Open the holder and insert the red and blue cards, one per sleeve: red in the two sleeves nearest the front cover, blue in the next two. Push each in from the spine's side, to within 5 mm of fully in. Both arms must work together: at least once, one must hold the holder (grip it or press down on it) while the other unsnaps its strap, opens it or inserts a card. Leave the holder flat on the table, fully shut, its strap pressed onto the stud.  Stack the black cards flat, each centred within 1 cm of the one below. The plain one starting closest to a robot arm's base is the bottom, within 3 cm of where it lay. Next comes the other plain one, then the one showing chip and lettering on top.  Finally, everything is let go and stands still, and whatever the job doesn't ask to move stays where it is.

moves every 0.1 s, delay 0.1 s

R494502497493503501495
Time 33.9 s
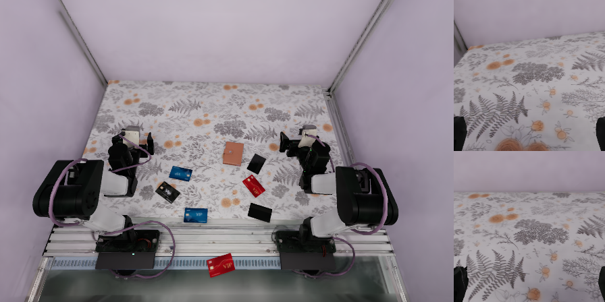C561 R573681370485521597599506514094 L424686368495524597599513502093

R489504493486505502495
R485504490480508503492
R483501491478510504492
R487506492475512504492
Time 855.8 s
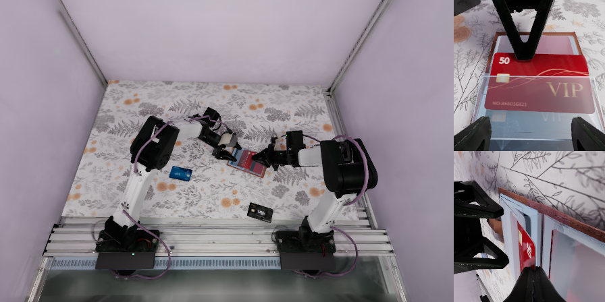C561 R537708357422555530551583479004 L518709357583545467463500407059

R500500501501501499508 L498508499500500504500
L498507499500500504500
L498507499500500504500
L498508499500500504500
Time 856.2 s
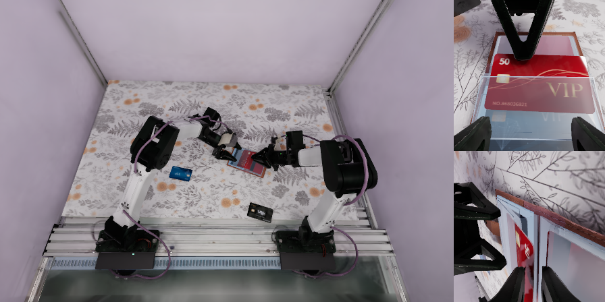C561 R537709357423556530552583478014 L518709357583545467463500407059

L498508499500500504500
L498508499500500504500
R503497499 L498508499500500504500
R507497497 L498508499500500504500
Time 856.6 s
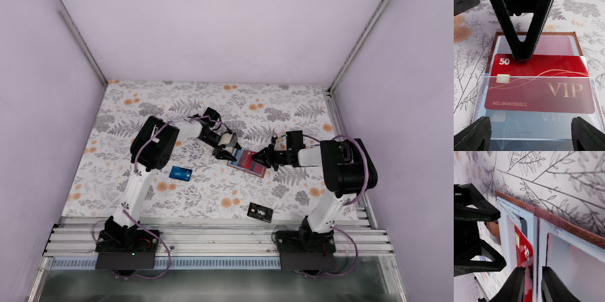C561 R538708357423556531552583478014 L518709357583545467463500407059

R510497495 L498507499500500504500
R512496493 L498508499500500504500
R509494492505493498500 L498508499500499504500
R504493490510487495500 L498507499500500504500
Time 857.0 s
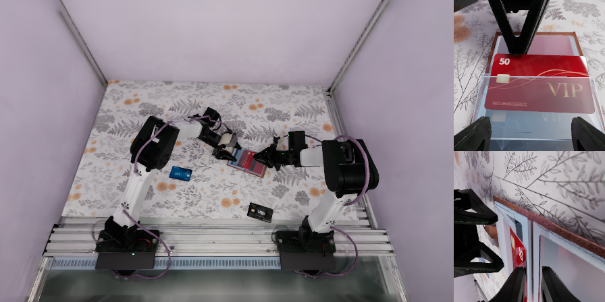C561 R540708357424557533552582478014 L518709357583545467463500407059

R500492489515482493500 L498507499500500504500
R499489493518479491500 L498508499500499505500
R499488495520478491500 L498508499500500504500
R499487497521477490500 L498508499500500504500
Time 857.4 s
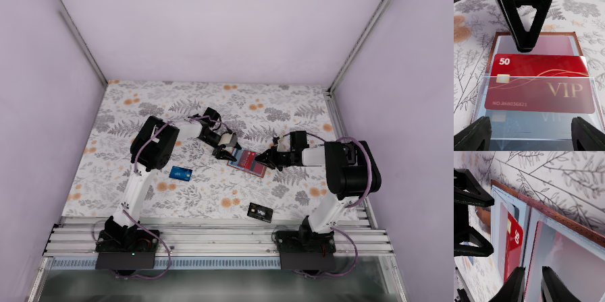C561 R541708355424559529560580495014 L518709357583545467463500407059

R499489496522478490500 L498508499500500504500
R499490495521478489500 L498507499500500504500
R500491496521478489500 L498507499500500504500
R500491497522478488500 L498508499500500504500
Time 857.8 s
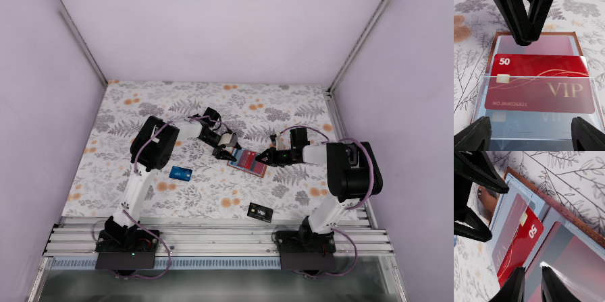C561 R541706355425561525566573521014 L518709357583545467463500407059

R499491497522477488500 L498508499500500504500
R498491495522477488500 L498508499500499504500
R497491495521477488500 L498508499500500504500
R497491496521477488500 L498508499500500504500
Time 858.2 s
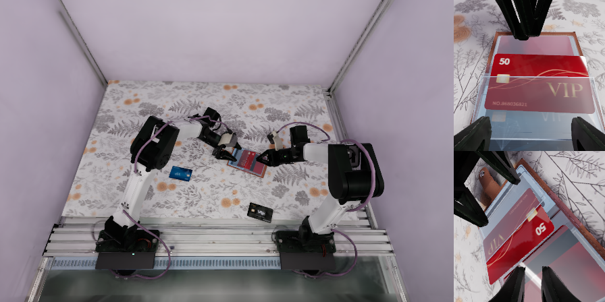C561 R541705354427564523567559546014 L518709357583545467463500407059

R497491496521477488500 L498508498500500505500
R497491497522477489500 L498508499500500504500
R498492496522477489500 L498508499500500504500
R498492496521477489500 L498508499500499504500
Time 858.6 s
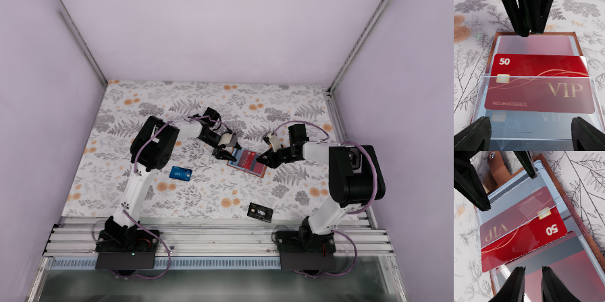C561 R541703354430568522561541568014 L518709357583545467463500407059

R498492496521477488500 L498508499500499504500
R497493496521477488500 L498508499500500504500
R497493497521477488500 L498508498500500505500
R498493497521477488500 L498508498500500505500
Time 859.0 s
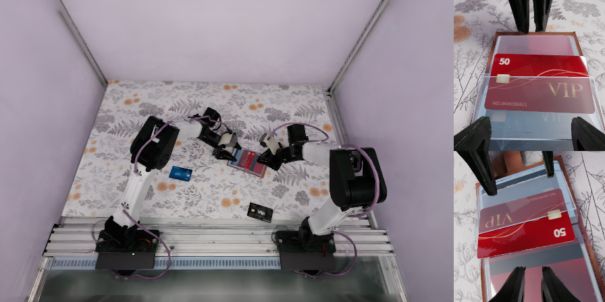C561 R540703353433571522549521584014 L518709357583545467463500407059

R496495497515483490540 L498508499500500504500
R495496498509488493540 L498508499500499504500
R493498498504493495540 L498508499500500504500
R493498499501495496540 L498508499500500504500
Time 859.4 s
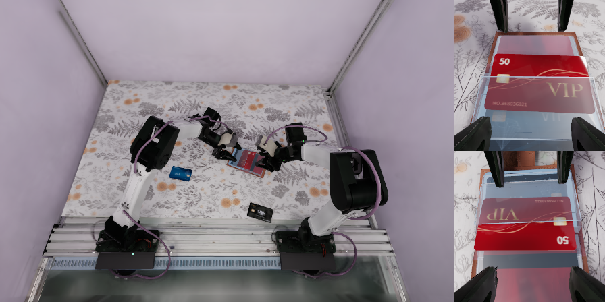C561 R539702352436574522538505592056 L518709357583545467463500407059

R492498500500497496534 L498508498500500505500
R492499501499497496516 L498508499500500504500
R492501500498498496500 L498508499500500504500
R492502499497499496500 L498508499500500504500
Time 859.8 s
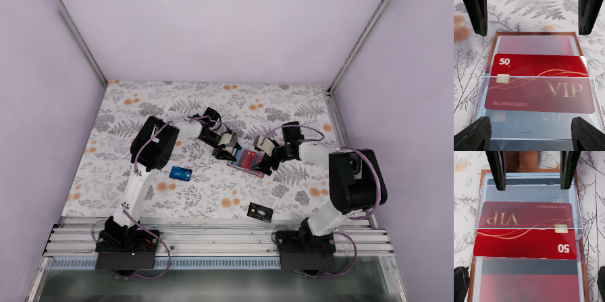C561 R538702353438575522536502593092 L518709357583545467463500407059

R494503498497499497500 L498508499500499504500
R496503497496499498500 L498508499500499504500
R498502497496500499500 L498508499500499504500
R498502497497500499500 L498508498500500505500
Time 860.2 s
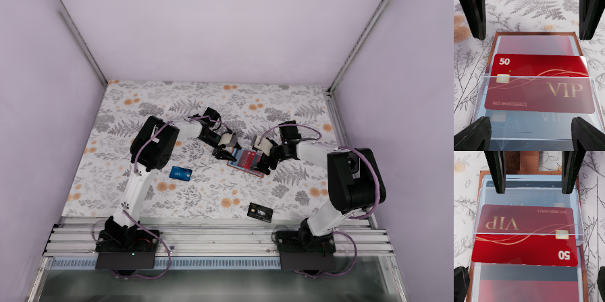C561 R536702353440577522535500594092 L518709357583545467463500407059

R498501497497500499500 L498508498500500505500
R497501497497499499500 L498508498500500505500
R497501497497499500500 L498507499500499504500
R498501498 L498508499500500504500
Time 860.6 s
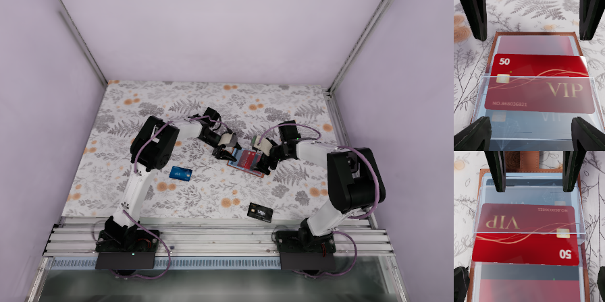C561 R536702353441578521535501594092 L518709357583545467463500407059

R499501498 L498508499500500504500
L498508499500500504500
L498508499500499504500
L498507499500499504500
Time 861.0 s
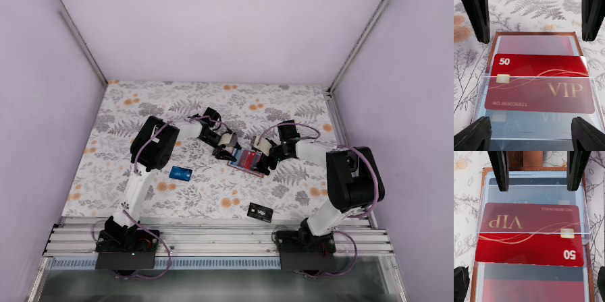C561 R536703353441578519535503594092 L518709357583545467463500407059

L498508499500500504500
R496500501501501500500 L498508498500500505500
R492501501501502500500 L498508498500500505500
R489502501502503499500 L498508499500500504500
R490503503503504499500 L498508499500499504500
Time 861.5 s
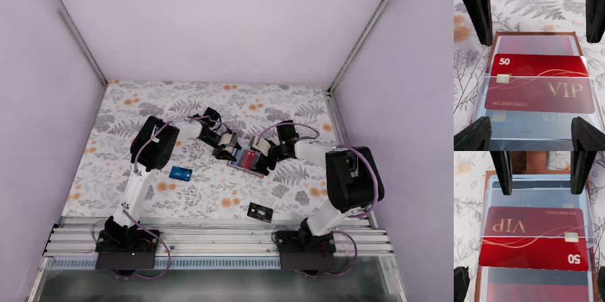C561 R534703352441578519535504594092 L518709357583545467463500407059

R495504503503505498500 L498508499500499504500
R500504503503504498500 L498508499500500504500
R504505501502503498500 L498508498500500505500
R504507500502502499500 L498508498500499505500
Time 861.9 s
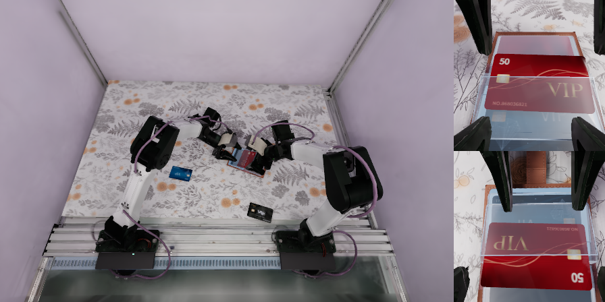C561 R532702353441578521537502593092 L518709357583545467463500407059

R504509499 L498508499500499504500
R503511499 L498508499500500504500
R503512499 L498508498500500505500
R503512499 L498508498500500505500
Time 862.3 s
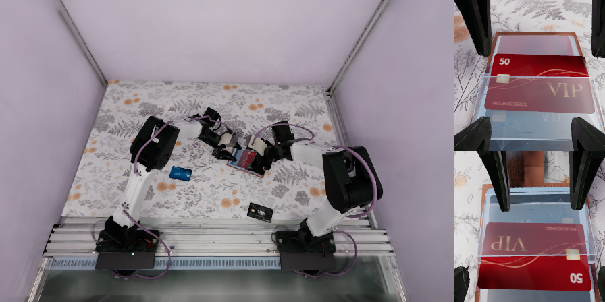C561 R532703354441578522537502593092 L518709357583545467463500407059

R503512499 L498508499500499504500
R503510499 L498507499500499504500
R503509498 L498508499500500504500
R503507498 L498508498500500505500
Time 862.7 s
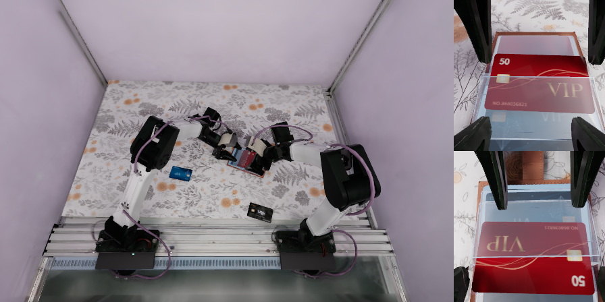C561 R531705354441578522537502593092 L518709357583545467463500407059

R503506498 L498508498500499505500
R503506498 L498508499500499504500
R503506497 L498508499500500504500
R503506498 L498508498500500505500
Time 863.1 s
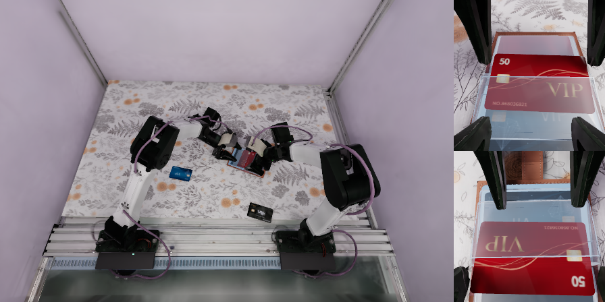C561 R532705354441578522538502593092 L518709357583545467463500407059

R502503499 L498508498500500505500
L498508499500499504500
L498508499500499504500
L498508499500500504500
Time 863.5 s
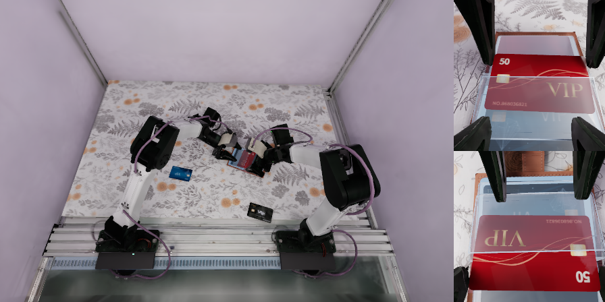C561 R532706353442578523538501592092 L518709357583545467463500407059

L498508498500500505500
L498508498500500505500
L498507499500499504500
R500500499500500500495 L498507499500499504500
R500500499500500500495 L498508499500500504500
R500500500500500500492 L498508498500500505500
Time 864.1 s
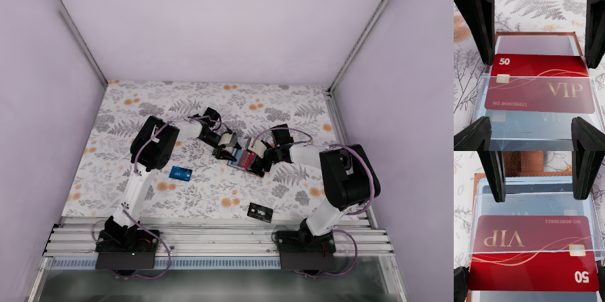C561 R532707353442578523538500592090 L518709357583545467463500407059

R500499501500500500492 L498508498500499505500
R499499500500500500492 L498508499500500504500
R499499500500500500492 L498508499500500504500
R499499500500500500495 L498508499500500504500
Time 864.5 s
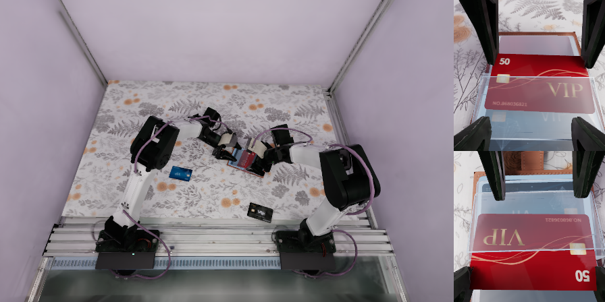C561 R532707353443578524538500592084 L518709357583545467463500407059

R499499500500500500495 L498508499500500504500
R500499500500500500506 L498508499500500504500
L498508499500500504500
L498507499500499504500
L498507499500500504500
L498508499500500504500
L498508499500500505500
L498508499500500504500
L498508499500499504500
L498507499500499504500
L498508499500500504500
L498508498500500505500
L498508498500499505500
L498508499500499504500
L498508499500499504500
L498508498500500505500
R502499499 L498508498500500505500
R505498498500498500500 L498508498500500505500
R508498497 L498508499500499504500
R510497496500497500500 L498508499500499504500
R514497493499496500500 L498508499500500504500
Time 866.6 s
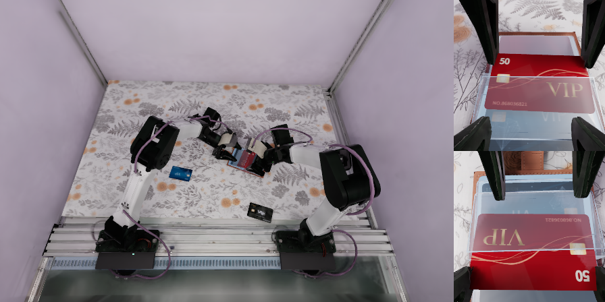C561 R533707353443579524538500592084 L518709357583545467463500407059

R517496492499496501500 L498508498500500505500
R514497493500496501500 L498507499500499504500
R513497493500497501500 L498508499500499504500
R512498493500497501500 L498508499500499504500
